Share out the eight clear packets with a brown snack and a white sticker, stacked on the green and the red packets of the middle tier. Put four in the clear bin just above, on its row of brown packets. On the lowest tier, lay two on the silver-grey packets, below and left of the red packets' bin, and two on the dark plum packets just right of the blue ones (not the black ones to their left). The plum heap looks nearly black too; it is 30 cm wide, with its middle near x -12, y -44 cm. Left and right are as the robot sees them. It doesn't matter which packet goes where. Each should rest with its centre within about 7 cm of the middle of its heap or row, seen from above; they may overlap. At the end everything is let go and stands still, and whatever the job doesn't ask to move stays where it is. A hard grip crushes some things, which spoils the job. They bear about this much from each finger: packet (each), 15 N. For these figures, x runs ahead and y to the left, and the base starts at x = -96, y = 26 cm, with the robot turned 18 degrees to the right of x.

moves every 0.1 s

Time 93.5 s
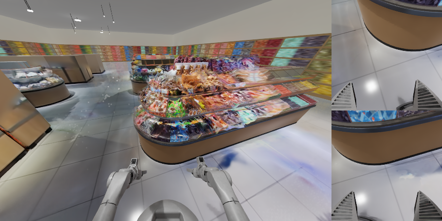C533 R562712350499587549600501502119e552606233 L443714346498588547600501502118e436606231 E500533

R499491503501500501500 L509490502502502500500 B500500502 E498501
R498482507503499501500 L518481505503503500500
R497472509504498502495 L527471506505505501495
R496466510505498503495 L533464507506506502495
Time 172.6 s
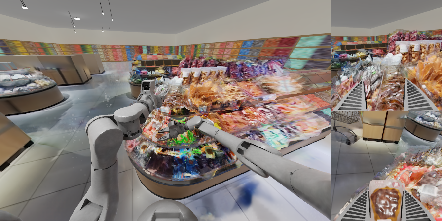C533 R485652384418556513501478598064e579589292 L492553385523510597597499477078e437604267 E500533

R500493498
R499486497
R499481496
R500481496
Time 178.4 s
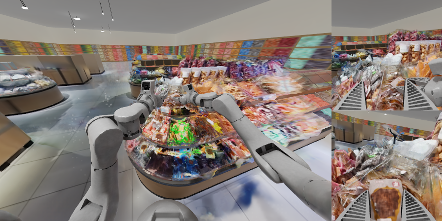C533 R523582430461533586587483546064e588587290 L492553385523510597597499477078e437604267 E500533

R497508510
R497506508
R496507508
R495509508
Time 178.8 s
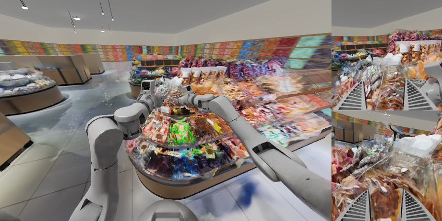C533 R522586434461533586587483546064e586587290 L492553385523510597597499477078e437604267 E500533

R495510508
R497506506
R499501502500500501515
R499499499500500501515
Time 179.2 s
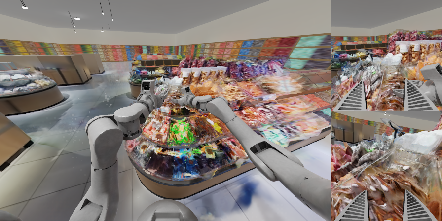C533 R521588435461533586587484546074e585587291 L492553385523510597597499477078e437604267 E500533

R499499499500500500509
hold
R504492488
R506485476
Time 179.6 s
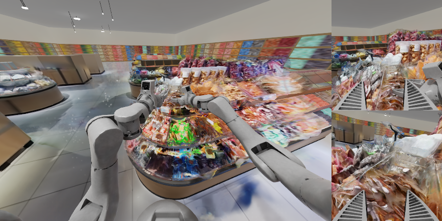C533 R522585432461532586588484545079e586588290 L492553385523510597597499477078e437604267 E500533

R510480463
R511477454
R510480457
R508485462
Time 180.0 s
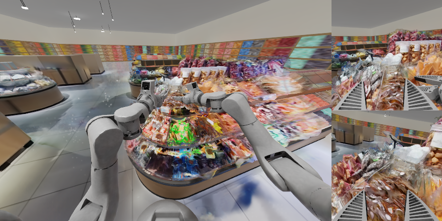C533 R526574417461532586588484545079e591589285 L492553385523510597597499477078e437604267 E500533

R505492473
R503498481
R503498485499499500500e513498493
R502498486e516495493
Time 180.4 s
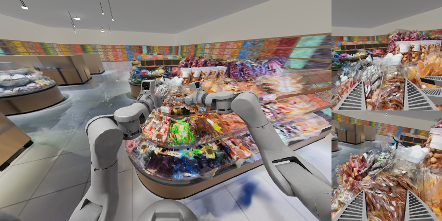C533 R527572409460533586587484547079e594590282 L492553385523510597597499477078e437604267 E500533

R504499488501498499500
R502503487501496499500
R502507486500496499500
R502506488499497499500
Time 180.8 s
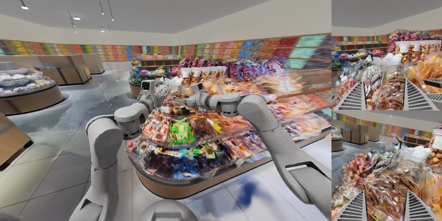C533 R528573404456533584585483551079e600588278 L492553385523510597597499477078e437604267 E500533

R500509490499497499500
R498511491500496499500e519493487
R499513492500495498500e520493485
R498516491499495498500
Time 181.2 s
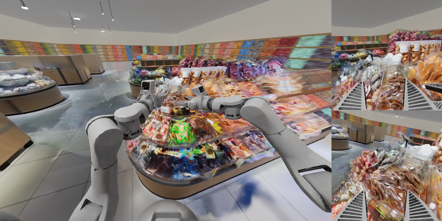C533 R527577400452534581581482556079e606587273 L492553385523510597597499477078e437604267 E500533

R499516492499496499500
R498515492500495499500
R499515492500495499500
R499514493499496499500
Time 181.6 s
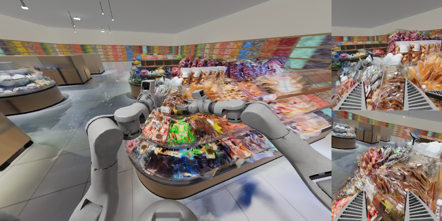C533 R526582397447534577577481561079e610586269 L492553385523510597597499477078e437604267 E500533

R498514494499497498500
R497514494500496498500
R496515493499495499500
R497516493499495499500
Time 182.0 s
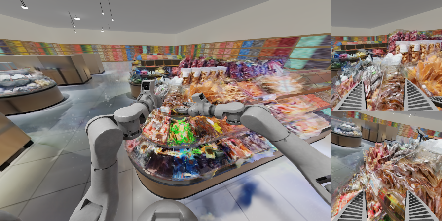C533 R524586395443536574572480566079e612585266 L492553385523510597597499477078e437604267 E500533

R497515493499496499500
R497516493499496498500
R496516493500495498500
R497513494500496499500
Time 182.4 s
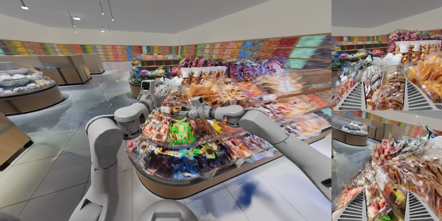C533 R523592392439537570568479570079e614584264 L492553385523510597597499477078e437604267 E500533

R497513495499496499500
R495514495499496499500
R495513496500496498500
R495513496500496498500
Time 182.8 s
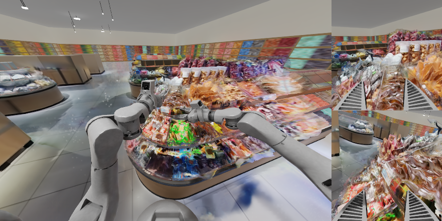C533 R521598390436539566563478574079e615584263 L492553385523510597597499477078e437604267 E500533

R495512497499496499500
R495512496499495499500
R495512497500495499500
R496510498500497499500
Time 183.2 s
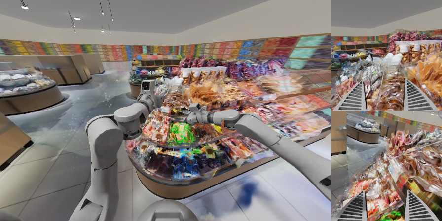C533 R519603389432541561558478578079e615583263 L492553385523510597597499477078e437604267 E500533

R495510498500497498500
R493511497500496498500
R493510498500496499500
R493510499500496499500
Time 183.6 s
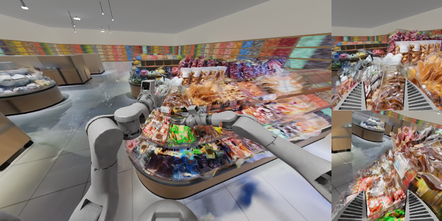C533 R516608388430543557553478582079e614584264 L492553385523510597597499477078e437604267 E500533

R493511499500496499500
R492511499500496499500
R492511498499496499500
R494508499499496499500
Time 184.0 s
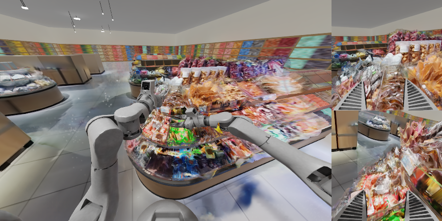C533 R513613387428545553548478585079e612585266 L492553385523510597597499477078e437604267 E500533

R494508499500497499500
R493509499500497499500
R492511498500496498500
R492511499500496498500
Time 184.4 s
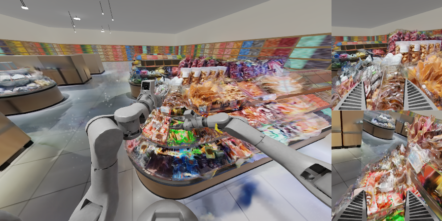C533 R511618386427547549544477587079e611585268 L492553385523510597597499477078e437604267 E500533

R492510499500496499500
R492510499500496499500
R492511499499496499500
R493509499499496499500
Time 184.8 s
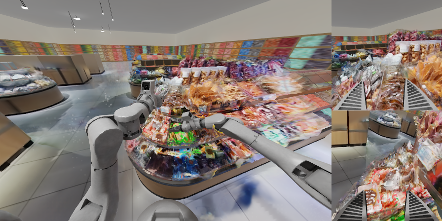C533 R508623385425549544538478590079e609586270 L492553385523510597597499477078e437604267 E500533

R493508499500496499500
R493509499500496499500
R492511498500496499500
R492511499500496499500e490506505
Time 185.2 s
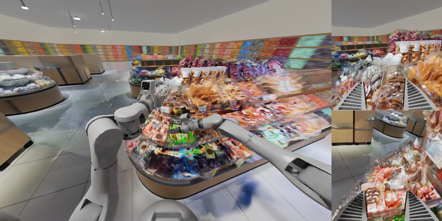C533 R505628384423551540533477592079e606587273 L492553385523510597597499477078e437604267 E500533

R492511498500496499500
R491510499500496499500
R491511498499496498500
R493508499500497499500
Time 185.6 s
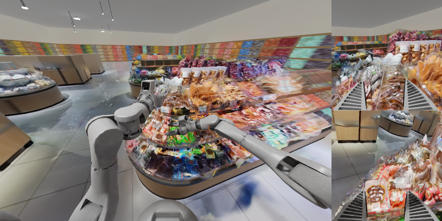C533 R502633384423552535527478594079e603589275 L492553385523510597597499477078e437604267 E500533

R494507499500497499500
R494509498499497499500
R494507499500497499500
R495507499500497499500
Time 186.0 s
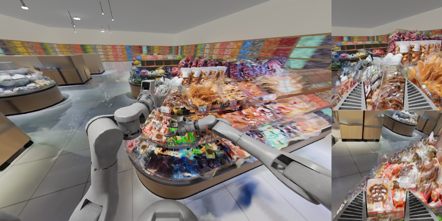C533 R501637383422554532523478595079e600589277 L492553385523510597597499477078e437604267 E500533

R495506499
R496505500500498500500
R496505499500497499500
R496504499
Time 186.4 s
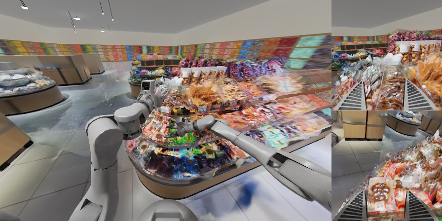C533 R499639383422555529521478595079e599589278 L492553385523510597597499477078e437604267 E500533

R496503499
R497504498500498500500
R497504499
R497503500
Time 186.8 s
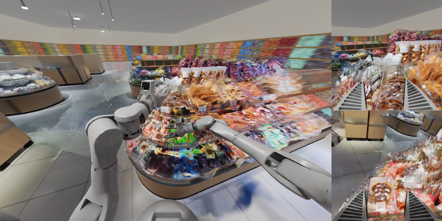C533 R498640383421555528519478596079e598590279 L492553385523510597597499477078e437604267 E500533

R497503499500499499500
R498503499
R499503499
R499504498500499499500
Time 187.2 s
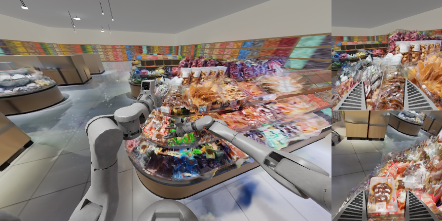C533 R498641383422555528518478596079e597590280 L492553385523510597597499477078e437604267 E500533

R498503498
R498502499500498500500
R498503499
R498502500
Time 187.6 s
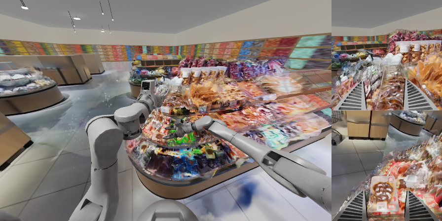C533 R497642383421556526517478596079e596590280 L492553385523510597597499477078e437604267 E500533

R497502499
R498502498
R498502499500499499500
R498503499
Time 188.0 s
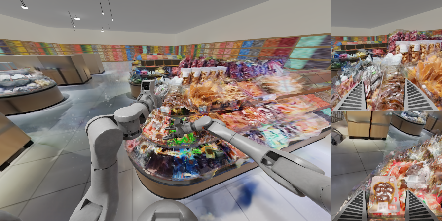C533 R497643382421556526516478596079e596590280 L492553385523510597597499477078e437604267 E500533

R499502499
R500502499
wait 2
R499500498
R499500498
R499501499
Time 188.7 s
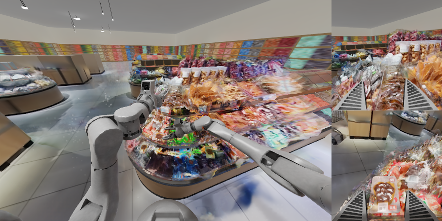C533 R496643382421556526516478596079e596590281 L492553385523510597597499477078e437604267 E500533

hold
hold
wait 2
R495502501500499500500
R489505502
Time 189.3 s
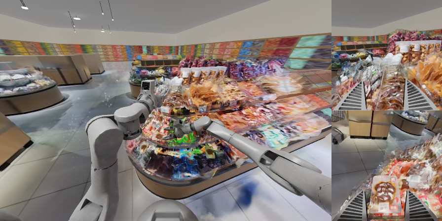C533 R495645382421557525515478596079e594590281 L492553385523510597597499477078e437604267 E500533

R486505503
R486505504500499501500
R487505504
R491502503
